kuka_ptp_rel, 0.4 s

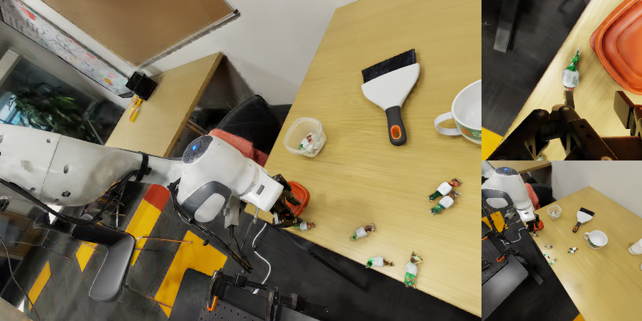R joints 15 24 -22 -146 30 167 36, 415 -104 59, -2 -2 -100, 95 31 -3, 46. Camera 239 -514 631, 37 72 -59, 26 -69 -67

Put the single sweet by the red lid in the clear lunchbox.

PTP_REL {A1 -1.32, A2 0.27, A3 1.47, A4 -0.89, A5 2.31, A6 1.34, A7 -0.16}
GRIP(46.2)
